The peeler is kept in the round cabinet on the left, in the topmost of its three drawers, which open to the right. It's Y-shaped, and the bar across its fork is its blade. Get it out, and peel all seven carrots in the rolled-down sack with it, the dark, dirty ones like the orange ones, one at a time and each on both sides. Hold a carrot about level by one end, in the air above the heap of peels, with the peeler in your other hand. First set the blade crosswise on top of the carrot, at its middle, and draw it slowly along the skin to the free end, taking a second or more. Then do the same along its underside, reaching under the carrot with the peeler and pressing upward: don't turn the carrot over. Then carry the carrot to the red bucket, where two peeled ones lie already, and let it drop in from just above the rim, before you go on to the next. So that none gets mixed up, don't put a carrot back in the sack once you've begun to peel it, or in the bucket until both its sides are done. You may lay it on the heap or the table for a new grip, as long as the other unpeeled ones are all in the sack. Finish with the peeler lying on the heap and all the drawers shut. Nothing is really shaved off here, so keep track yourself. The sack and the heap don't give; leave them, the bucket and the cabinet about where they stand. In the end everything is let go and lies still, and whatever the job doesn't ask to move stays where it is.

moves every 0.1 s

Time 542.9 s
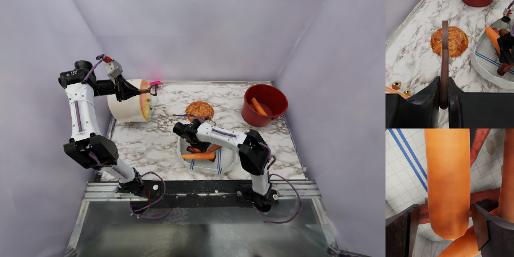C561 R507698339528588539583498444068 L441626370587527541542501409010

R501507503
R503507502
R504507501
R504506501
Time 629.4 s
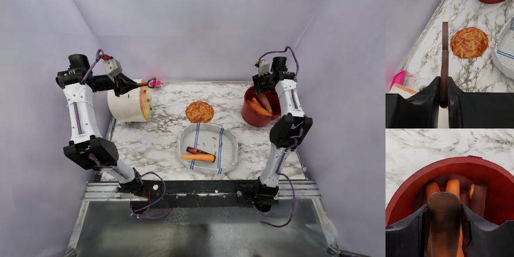C561 R592668414489575566593484534039 L439621375585526546541522412010

R503489510505503501490 L506517481478500491491
R502491508505503501490 L506516480479500492491
R501496504503502501490 L506514482481500493491
L506509482485500495491
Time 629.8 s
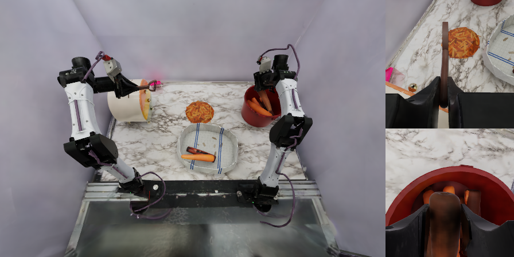C561 R593665417490571570594483531039 L439624374586526543542511410010

R500502498 L506505484489500496491
R500504497 L505503486491500497491
R500504496 L504502489493500498491
R499502497 L503501491495500498491
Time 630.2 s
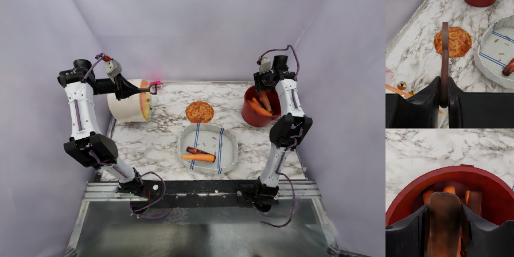C561 R593666417490571569594484530039 L440625371587527541542503409010

R499499498 L502500494
R499495499 L501499497
R499495499 L501499498
R499495499
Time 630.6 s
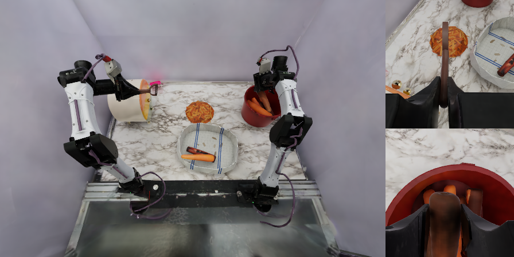C561 R593667416490572569594484530039 L441625370587527541542500409010

R499496499
R499495499
R499496499 L500498500
R499496499
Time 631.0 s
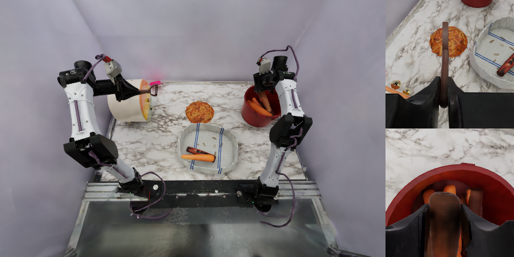C561 R593667416490572569594484530039 L441625370587527541542500409010

R499496499
R499496499
R500496499
R500496499
